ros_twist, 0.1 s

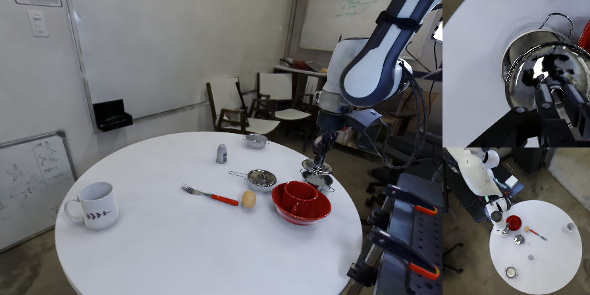R 399 -161 129, 2 0 -100, 12 99 0, 17. Camera 245 532 481, 55 -71 -45, -77 -63 5

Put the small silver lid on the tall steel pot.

twist: {linear: {x: 0.003, y: -0.001, z: 0.004}, angular: {x: 0.00, y: 0.00, z: 0.00}}
gripper: {position: 0.000}
